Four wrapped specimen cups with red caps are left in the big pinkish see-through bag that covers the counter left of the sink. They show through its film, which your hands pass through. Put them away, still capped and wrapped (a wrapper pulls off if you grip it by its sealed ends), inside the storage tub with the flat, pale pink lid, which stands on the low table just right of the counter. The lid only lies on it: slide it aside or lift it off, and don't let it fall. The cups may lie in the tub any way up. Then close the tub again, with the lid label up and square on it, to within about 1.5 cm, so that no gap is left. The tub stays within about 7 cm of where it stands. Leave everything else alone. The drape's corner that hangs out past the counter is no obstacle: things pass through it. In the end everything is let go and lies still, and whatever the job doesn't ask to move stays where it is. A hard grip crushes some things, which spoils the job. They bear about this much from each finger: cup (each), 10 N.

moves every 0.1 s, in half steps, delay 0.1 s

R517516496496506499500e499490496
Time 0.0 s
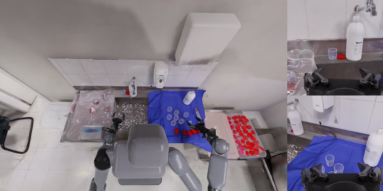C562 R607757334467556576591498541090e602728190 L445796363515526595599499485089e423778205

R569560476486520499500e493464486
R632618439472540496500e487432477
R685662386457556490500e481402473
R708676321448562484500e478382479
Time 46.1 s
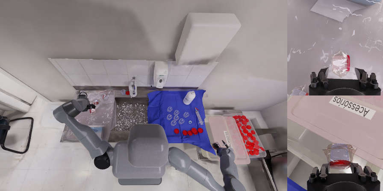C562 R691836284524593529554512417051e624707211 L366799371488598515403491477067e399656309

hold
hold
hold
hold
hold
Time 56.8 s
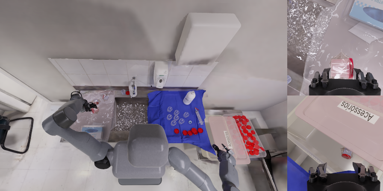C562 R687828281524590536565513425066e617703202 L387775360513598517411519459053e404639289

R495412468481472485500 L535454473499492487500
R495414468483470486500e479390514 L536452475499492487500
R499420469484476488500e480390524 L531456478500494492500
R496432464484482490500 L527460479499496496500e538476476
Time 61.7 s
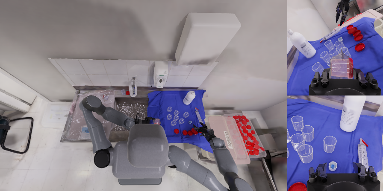C562 R627793337483569570591483538066e620686213 L535786333585549519493547412053e411685334

R227440529533400497500e531532538
R251446487532406495500e527530535
R282456458528414494500e524528532
R323466440524424495500e520524531
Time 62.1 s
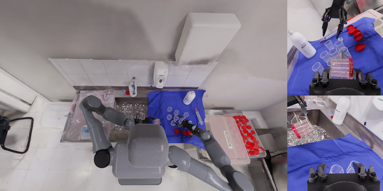C562 R574782340439555557545465582066e626692219 L535786333585549519493547412053e411685334

R366476437519438496500e517520526
R409486447513454495500e512514519
R448492468509472496500e508510512
R478496489504490499500e503506507
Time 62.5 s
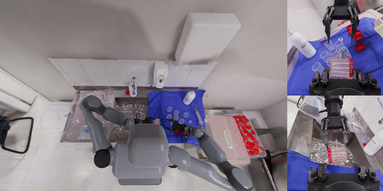C562 R550777328422552535509454588066e629695223 L535786333585549519493547412053e411685334

R495500497
hold
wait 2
R479518512e513512525
R438546531e529532570
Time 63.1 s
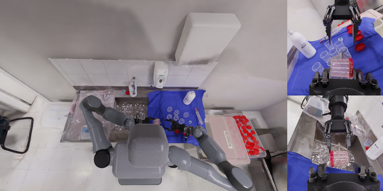C562 R548778328421552534507453588066e630696225 L535786333585549519493547412053e411685334

R420548527e535538584
R443524506497494503500e519524551
R480508498
R497502497
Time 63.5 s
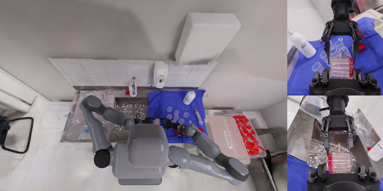C562 R538784332421551534507453588066e634701235 L535786333585549519493547412053e411685334

hold
hold
R500502500500500500495
R502504500500500500495
R502502500500500500495
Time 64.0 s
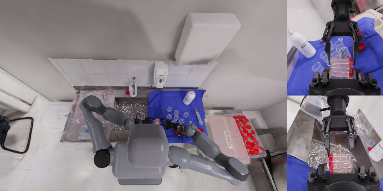C562 R538785332421551533507453588064e634701235 L535786333585549519493547412053e411685334

R502500502500500500495
R502500502500500500495
R502500502500500500495
R500500500500500500495
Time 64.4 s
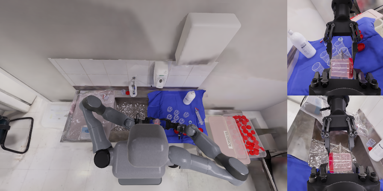C562 R538785332421551533507453588058e634701236 L535786333585549519493547412053e411685334

R500500500500500500495
hold
hold
hold
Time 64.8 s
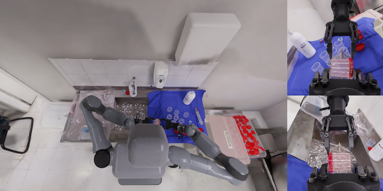C562 R538785332421551533507453588054e634701236 L535786333585549519492547412053e411685334

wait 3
L500500502500500500514
L500500502500500500514
L500500500500500500510
hold
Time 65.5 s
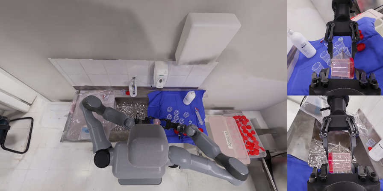C562 R538785332421551533507453588054e634701235 L535786334585549519493547412065e411685334

hold
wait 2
R516488493 L482486496
R532476487 L465474492
R547466490495506497500 L453464492498500502500
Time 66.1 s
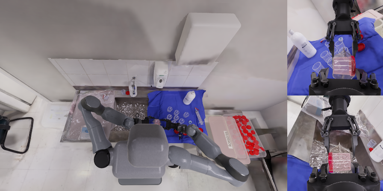C562 R539783330420551532506454588054e633700233 L533784333585549519493547412066e408683332

R554466489489512495500 L448462495495500505500
R557458492482518496500 L443458498494498507500
R561456491475522494500 L438456501492496508500
R563454494473526492500 L436456502492496508500
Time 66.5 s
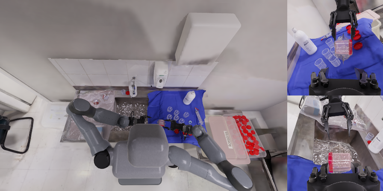C562 R549776328424557532513465593054e628695223 L522776332583553517492542410067e397674321

R562454495475526492500 L437456508492494508500
R563454494475526494500 L436458510492494510500
R565456494475528494500 L436456510492496510500
R566456496477528493500 L436456512492494510500
